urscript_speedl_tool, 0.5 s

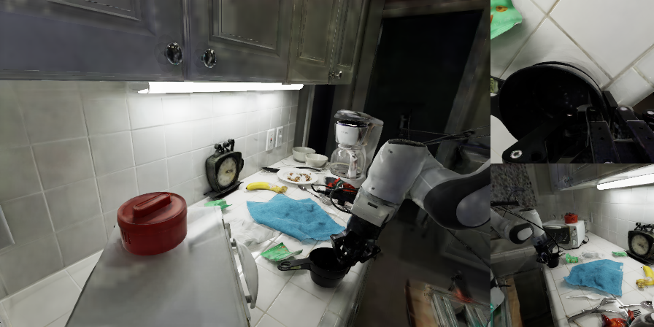R 270 451 488, -24 97 -3, 97 24 10, 7. Camera 489, 1 34 94, 100 -4 0

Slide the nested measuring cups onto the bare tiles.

speedl(in_tool([0.000, -0.001, -0.003, 0.00, 0.01, 0.00]), a=5)
rq_move(254)
